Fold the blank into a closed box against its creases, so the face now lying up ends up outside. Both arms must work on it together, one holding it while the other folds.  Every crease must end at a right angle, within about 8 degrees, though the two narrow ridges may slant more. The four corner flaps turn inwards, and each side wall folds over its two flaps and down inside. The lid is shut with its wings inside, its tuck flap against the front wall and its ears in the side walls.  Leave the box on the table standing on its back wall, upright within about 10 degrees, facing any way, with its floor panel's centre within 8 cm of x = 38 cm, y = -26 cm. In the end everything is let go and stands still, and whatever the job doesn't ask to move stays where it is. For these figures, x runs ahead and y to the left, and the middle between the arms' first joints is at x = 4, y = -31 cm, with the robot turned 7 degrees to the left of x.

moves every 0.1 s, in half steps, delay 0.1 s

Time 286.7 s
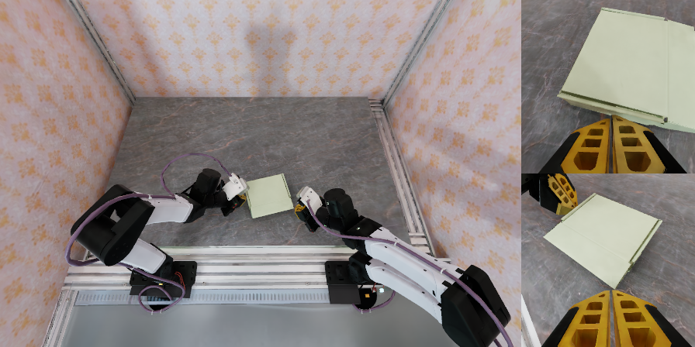C560 R531697331438562548561500579000 L485708346569564535548495412000

L535450525519514479500
L535450525519514479500
L531454520517512481500
L525464515516510485500
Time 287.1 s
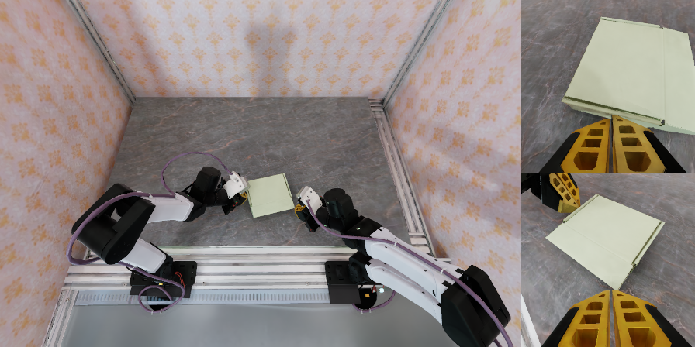C560 R531697331438562548561500579000 L487705347572560534546496411000

L517474509512508489500
L510484507507504493500
L506488506504502496500
L501494504
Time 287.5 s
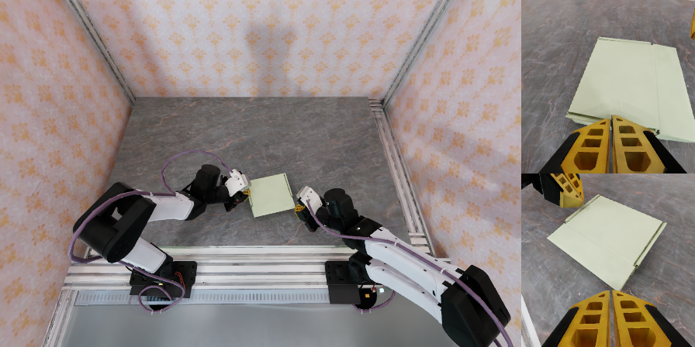C560 R531697331438562548561500579000 L490702349577554534542499409000

hold
hold
L497504500
L497504500
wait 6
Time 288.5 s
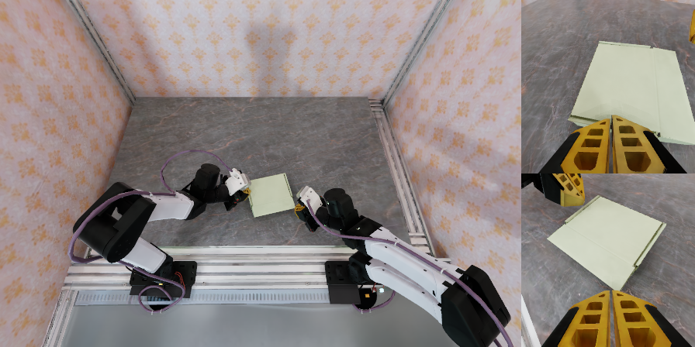C560 R530697331438562548561500579000 L490701349577553534541499409000

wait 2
L501502504
L504504510
L507502516500502500500
L505500514
L504500510
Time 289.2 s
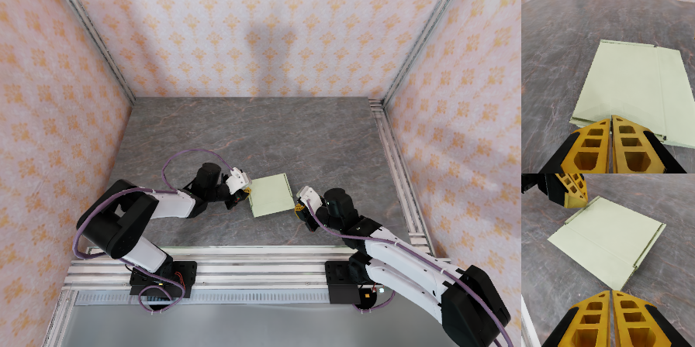C560 R530697331438562548561500579000 L490702351577554534542499409000

L504500504
L504502502
L504498502
L504498502
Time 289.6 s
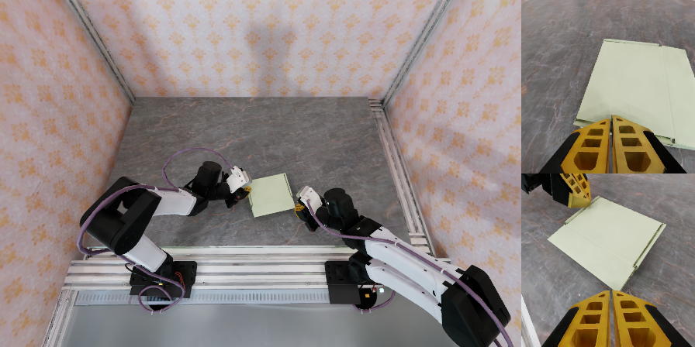C560 R530697331438562548561500579000 L490703352577554534542499409000

L503500500
hold
L503502500
hold
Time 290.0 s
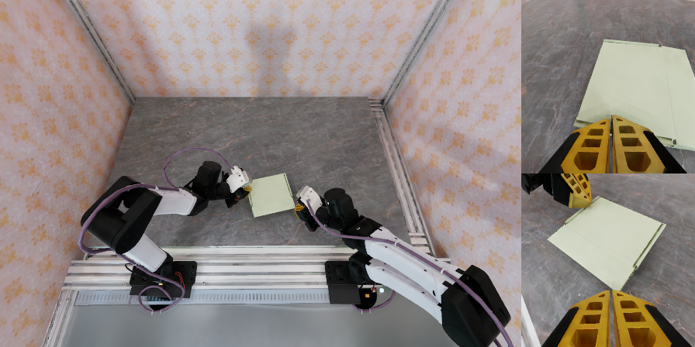C560 R530697331438562548561500579000 L491703352577554534541499409000

L501504499
L501504499
L500500500
hold
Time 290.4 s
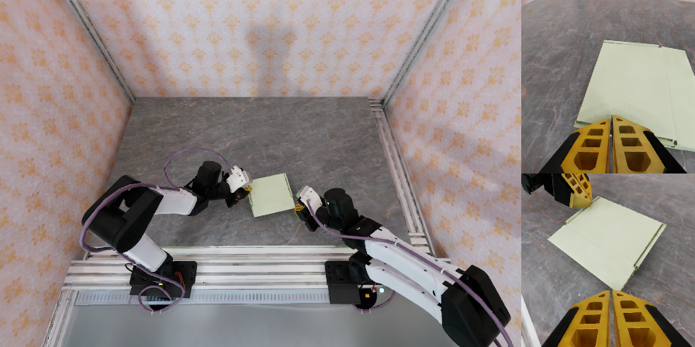C560 R530697331438562548561500579000 L491703352577553534541499409000

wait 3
R498506504
R497508508
R495512513501502499500
R494512517
R494508523507504502500 L501502499
R494504523507504502500
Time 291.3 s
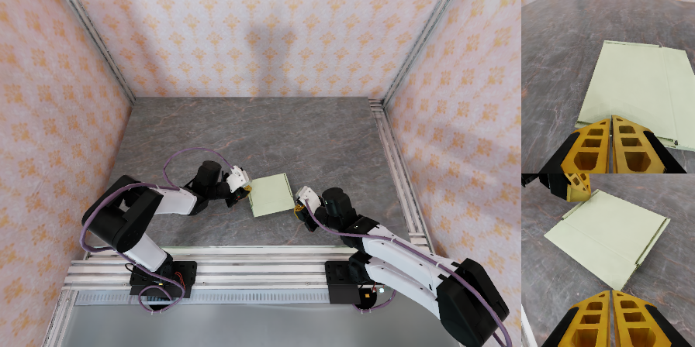C560 R530699332439564547561500579000 L491702353577553534541499409000

R494504523508504503500
R495508521507502502500
R497508517507502502500
R500506511507502502500
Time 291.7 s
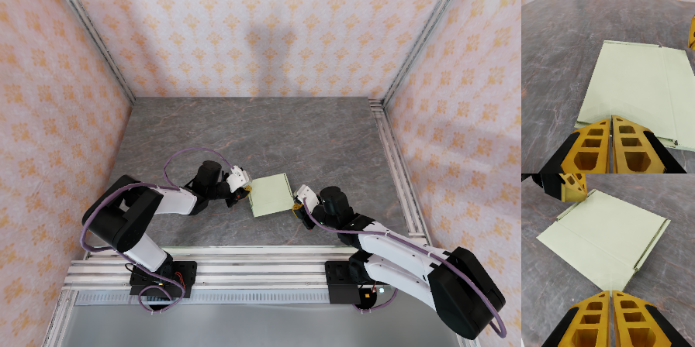C560 R529700334439564547561500579000 L491703353577553534541499409000

R500506508507502502500
R503512506
R504518502
R506520500
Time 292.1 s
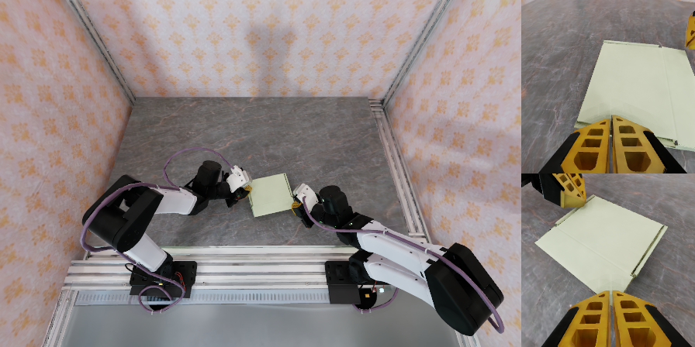C560 R528700335439562549562499579000 L491703353577553534541499409000

R507522499
R509526497
R510528496
R509528495
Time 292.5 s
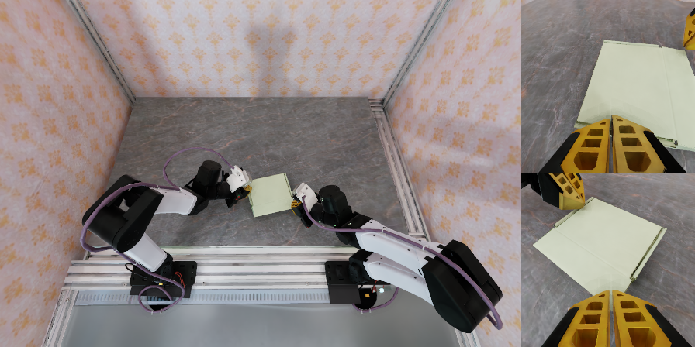C560 R528700336439561550562498579000 L491703353577553534541499409000

R507526496
R507526496
R509528497
R510528496
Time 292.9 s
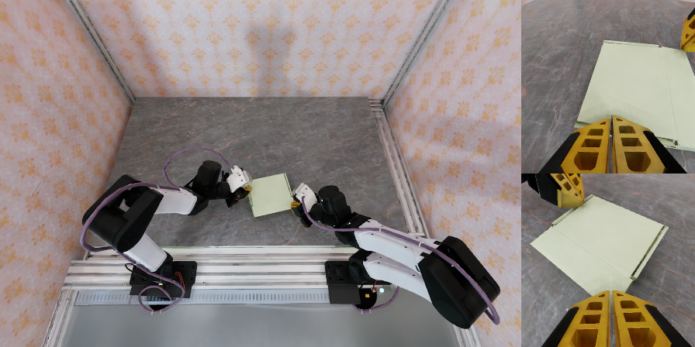C560 R528701336439561550562498579000 L491703353577553534541499409000

R510526496
R509522495
R509520495
R509520495
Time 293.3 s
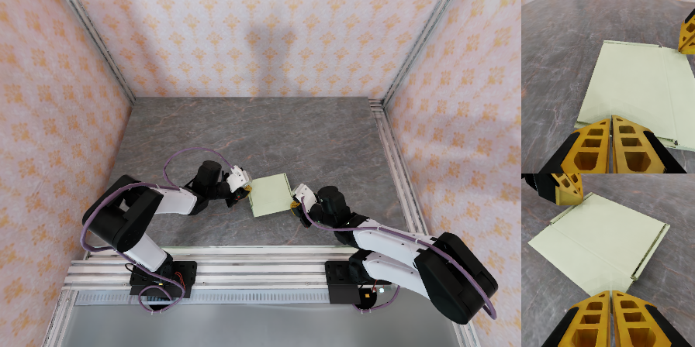C560 R528702336438561550562498579000 L491703353577553534541499409000

R510522493
R509518495
R506510497
hold
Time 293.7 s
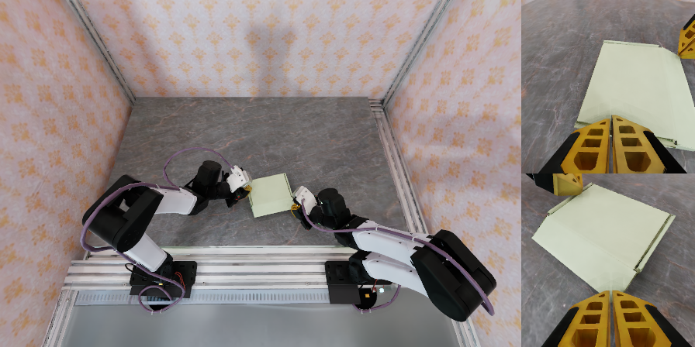C560 R529704335439562549562498579000 L491703353577553534541499409000

hold
hold
hold
hold
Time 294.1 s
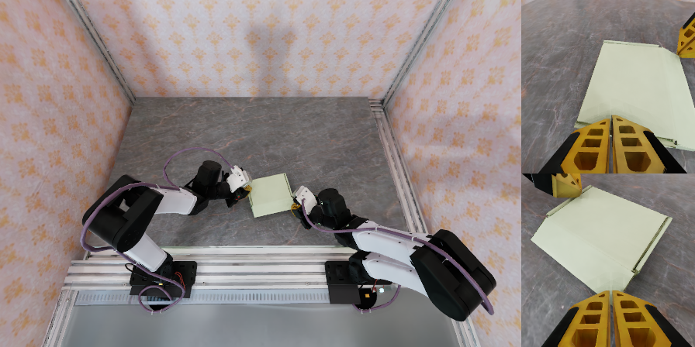C560 R529704335439562550562497578000 L491703353577553534541499409000

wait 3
R497504500500508500500
R492504500501516499500
R487506501501524501500
R484502504501528504500
R490500513501532507500
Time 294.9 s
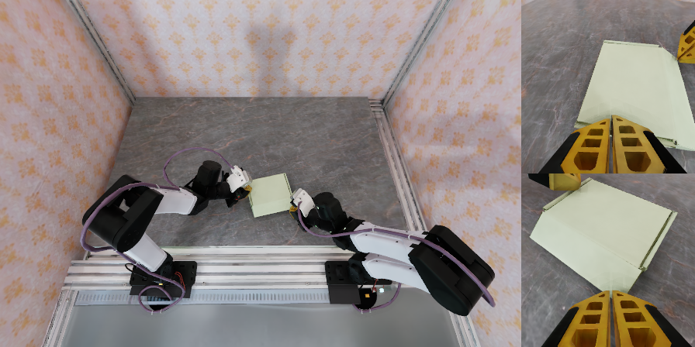C560 R528706334443563553565495576000 L491703353577553534541499409000

R491496517503534509500
R488494517504534510500
R488494514504532510500
R487492515505532511500
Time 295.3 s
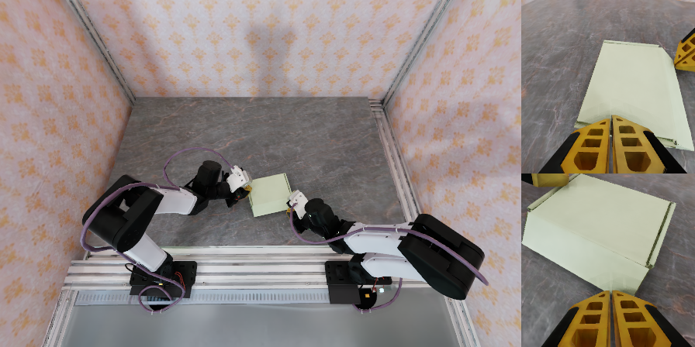C560 R526709334451564560574494567000 L491703353577553534541499409000

R485488520507534513500
R483486519507532513500
R480482522507532513500
R474476525508532514500
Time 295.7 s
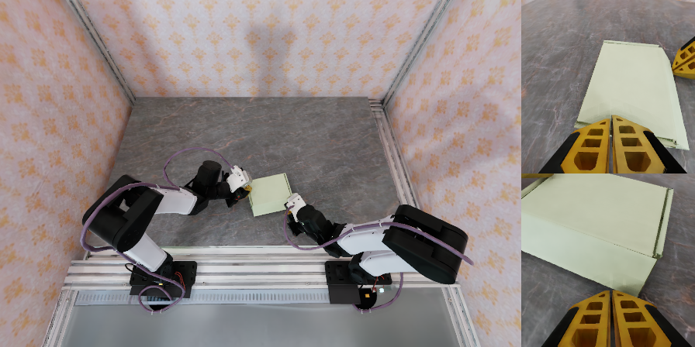C560 R525711334458563565580493559000 L491703353577553534541499409000

R474476525507528516500
R474478522507528516500
R476482521508528514500
R477482517507522513500
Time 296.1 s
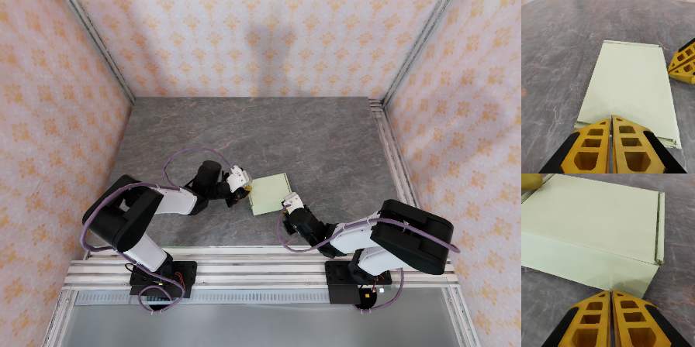C560 R523711335464561570586493550000 L491703353578553534541499409000

R478482518507522513500
R481484518505520511500
R480484519504516510500
R480484519504512510500
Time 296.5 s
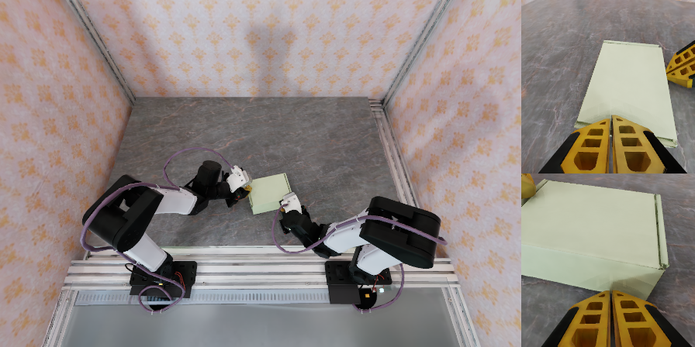C560 R522711336468559574590493544000 L491703353578553534541499409000

R483486517504510510500
R486488517504508507500
R487486515504506507500
R484486515504506507500
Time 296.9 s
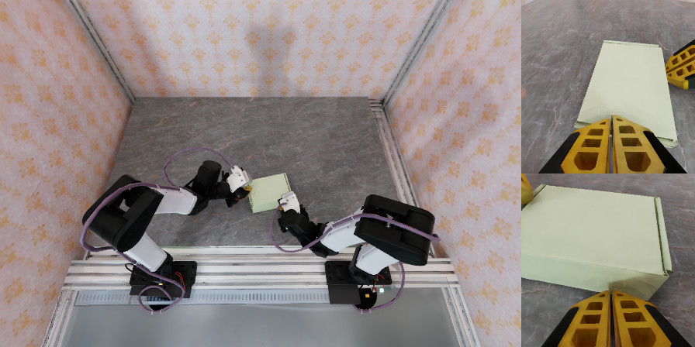C560 R521711337469559575590494542000 L491703353578553534541499409000

R486486514503506506500
R487486512503506506500
R488486511503506506500
R490488510503506506500
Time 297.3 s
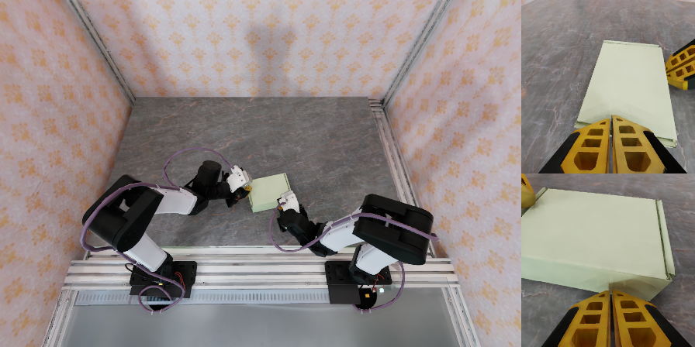C560 R520711338469558575591494542000 L491703353578553534541499409000

R491490508501504504500
R496496504
hold
hold
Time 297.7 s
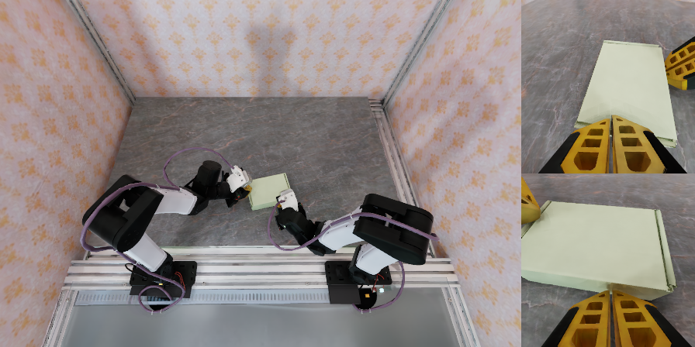C560 R518709339469556577591496540000 L491703353578553534541499409000

hold
hold
R501502499
R501502501
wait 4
R506498489496494501500
R512494478493488504500
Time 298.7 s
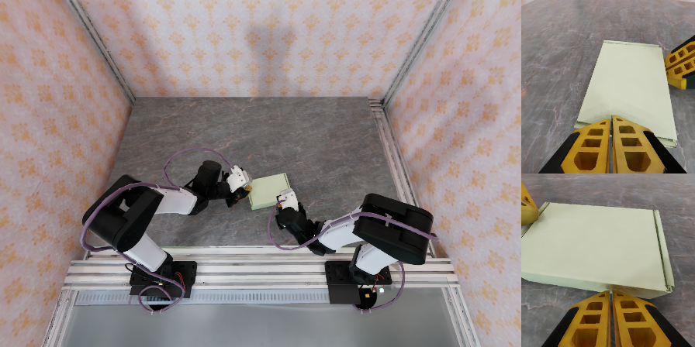C560 R519709340469556577592497540000 L491703353578553534541499409000

R526490478496472504500
R539488480500458506500 L499498499
R544494483503444503500 L499490499
R527484482508432506500 L499484499
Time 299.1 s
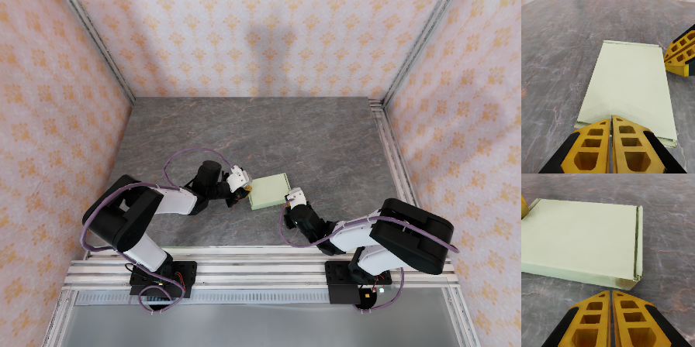C560 R527709339465558573590498544000 L491703353578553534541499409000

R505472485514424512500 L485482487502504496500
R490466484517418514500 L469478474504510490500
R482470484518414516500 L464488462507516485500
R479470481519412517500 L467494454510522479500
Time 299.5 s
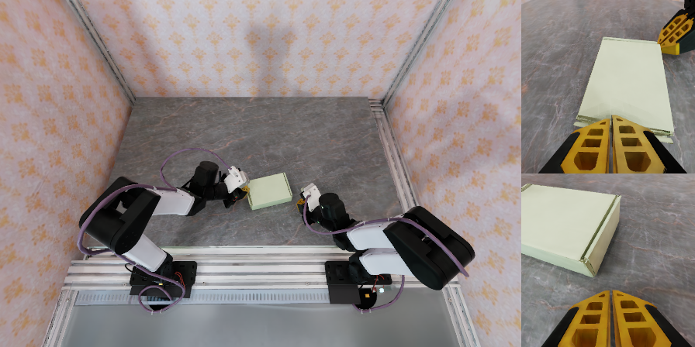C560 R537709343451559565580500560000 L488703351578553533541498409000

R475472480521410519500 L484504452513526476500
R472466485522410520500 L494512450513528473500
R468468489521410522500 L509518458515528475500
R466478485515412522500 L518512466516528476500
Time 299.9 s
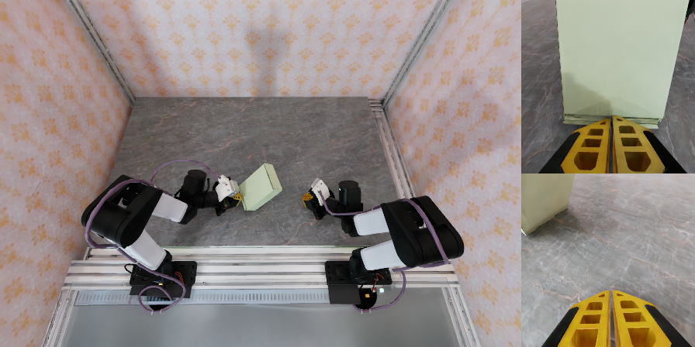C560 R540707348429551548556499583000 L483710343585547525533492406000

R464490479508414523500 L529486489523520475500
R465492475504420524500 L532468505527514477500
R470492463501440524500 L525468503522510482500
R470490457498448524500 L518470502516506488500
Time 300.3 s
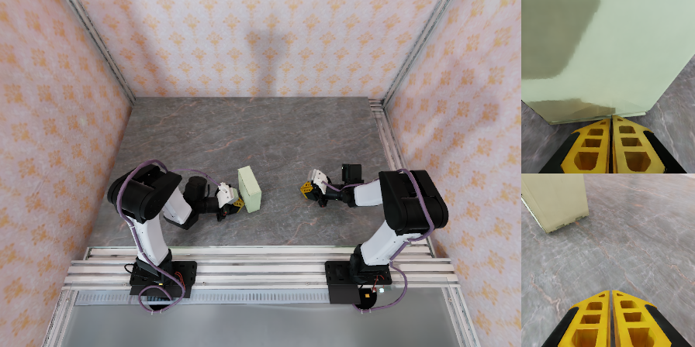C560 R537707354417548528530496595000 L485713342589540522527494404000

R473490454495454524500 L511470500512506489500
R474490467494458523500 L510474499509506492500
R474486470494466523500 L509478497507506493500
R474486464492472524500 L509478497507504493500
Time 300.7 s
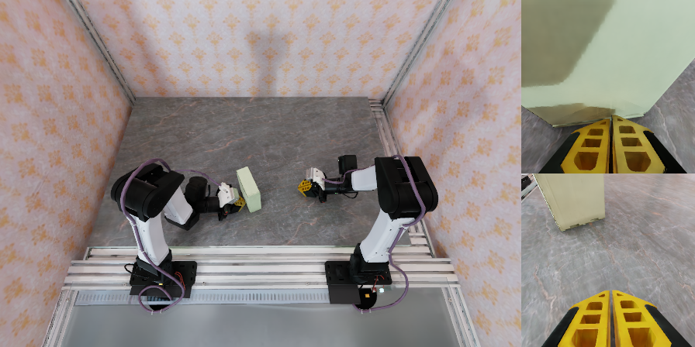C560 R535708355411545513511494599000 L486711342590538523526496403000

R471486464490476524500 L507480499507504493500
R471486470490478524500 L506482497506504494500
R474482470490482521500 L503488497
R477480467491486520500 L501492499
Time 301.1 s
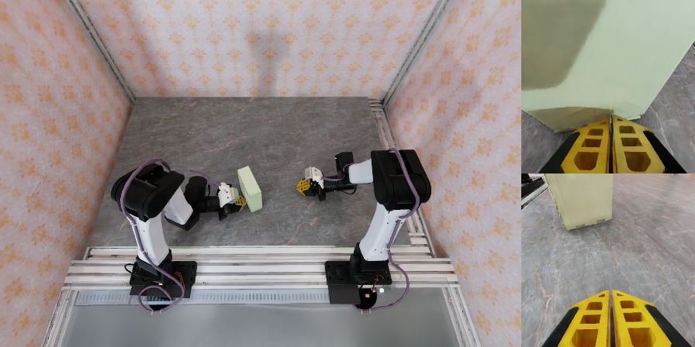C560 R534709356410543506503494600000 L487709342591535522524498403000

R480480464490490518500 L500494500
R482480467490492518500 L499496501
R482480467490492518500 L499498501
R482480467490492518500
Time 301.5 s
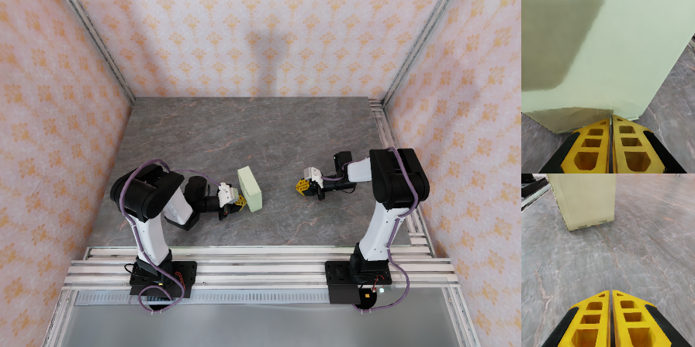C560 R533709355409542504501494600000 L487709342591534521523498403000

R485482470490494518500
R489486477491496514500
R495492483493498510500
R497496489494498506500
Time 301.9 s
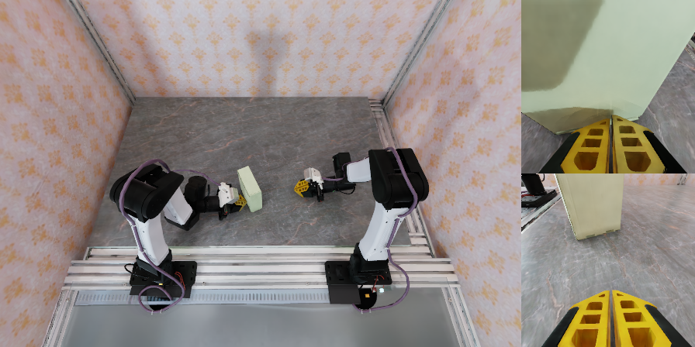C560 R531707353407537500499497600000 L487709342592534521523499403000

R499500493
hold
hold
hold
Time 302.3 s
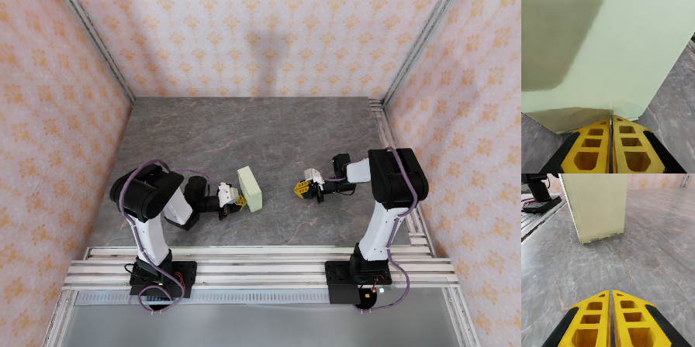C560 R531706351406534499498499600000 L487709342592534521523499403000

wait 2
R488484484500514494514 L496500498
R477466467500528489509 L493498496
R467442463505540485511 L486496491
R463422499516550482500 L478498488
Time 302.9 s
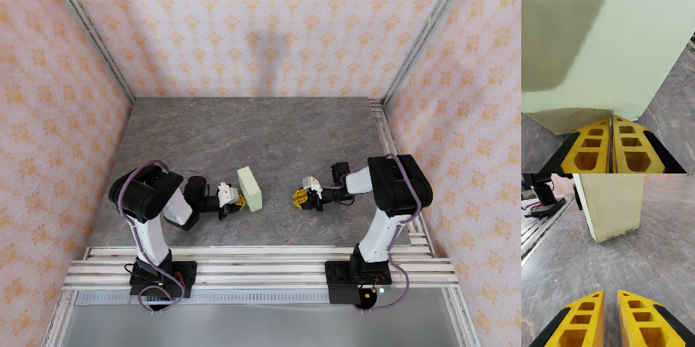C560 R529707340407537498502509600010 L487708342592534522523499403000

R460424527520560486516 L459488489497500506500
R458436526514568489514 L446478490496500510500
R457442525511574495520 L436468497495502513500
R458436529513580499513 L431478497488506514500
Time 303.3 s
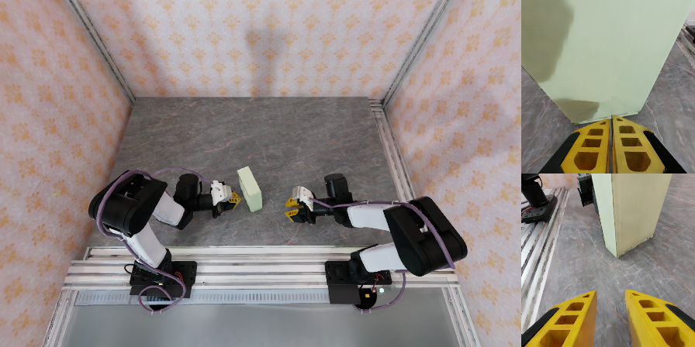C560 R520700330412547512516505599029 L481702343591533525526503403000

R461430535514584503519 L429490501481510515500
R465428536513588507513 L429490507480512514500
R486436552514576512507 L455500491480512511500
R495450558514578517509 L455496485480514508500
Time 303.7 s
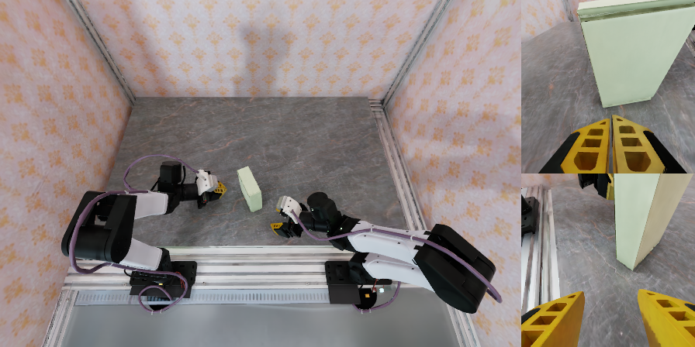C560 R511696322419552529535502594050 L469695349588539527527506404000

R495456561518578522509 L454490486481514507500
R488452548521564524505 L458482496487510504500
R482442548525566532508 L478494488487510501500
R476426553529572539508 L499512470483510497500
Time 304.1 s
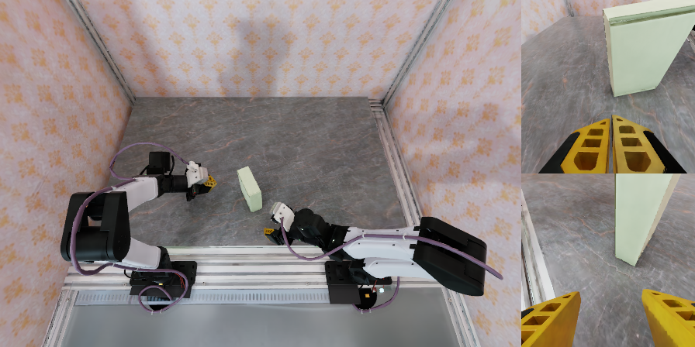C560 R508700321430555545553498585060 L462692352587543524524507403000

R476422548527560540505 L503516472482508495500
R474414550529562547506 L502508484487504495500
R468400556531564553506 L502508487487504495500
R464402549530558552500 L502506490487502495500
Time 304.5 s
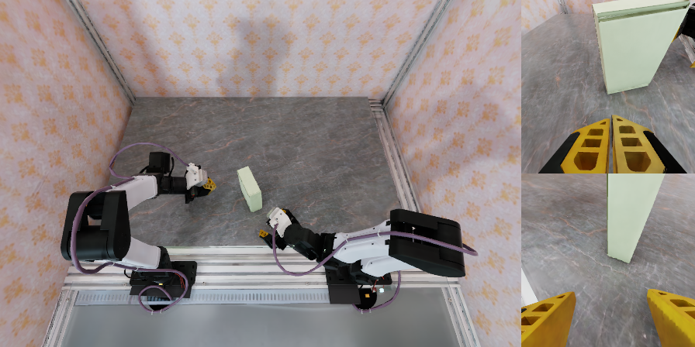C560 R506703321441551562568489573071 L462693349587544520521504402000

R468404547531554556500 L500504494490502496500
R476408553533554557500
R481418549533550554500
R479416545531550556500
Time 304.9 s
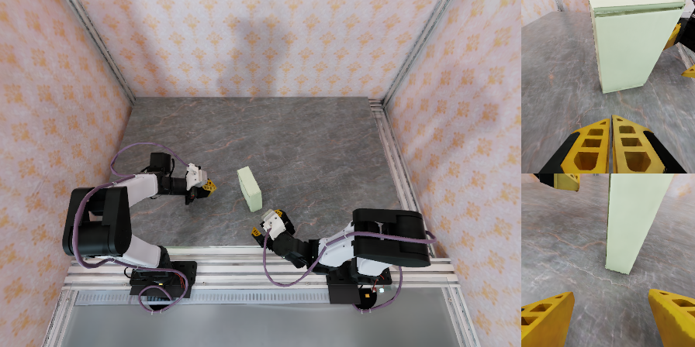C560 R503703322446541573576486564071 L462694349588544518520499402000

R479410542533548560500
R481414538533548557500
R492418535527540551500
R501418530519534546500
